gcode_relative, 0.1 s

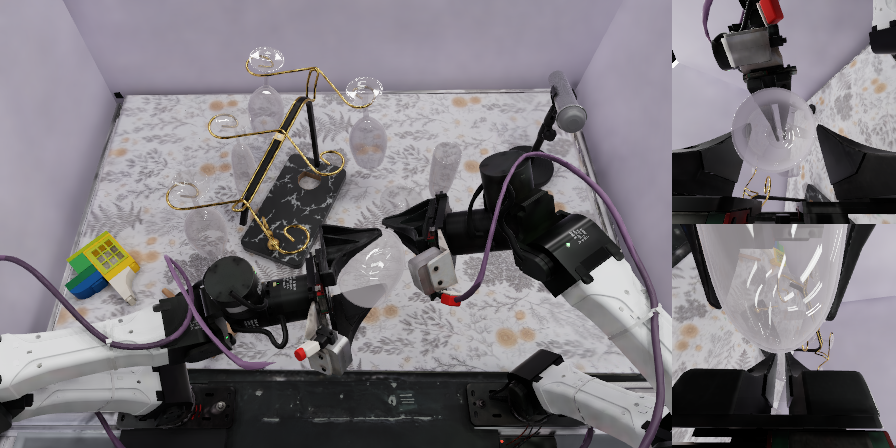R 186 -62 310, 10 92 -38, 46 29 84, 9. L 115 -37 331, 15 -99 7, -42 -13 -90, 91. Camera -190 3 940, 52 2 -85, 0 -100 -2

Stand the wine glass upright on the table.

T1 G91 G1 X0.0 Y0.0 Z0.0 A0.0 B0.0 C0.0 S0.0
T2 G91 G1 X-0.4 Y-0.2 Z0.1 A0.0 B0.0 C0.0 S91.2
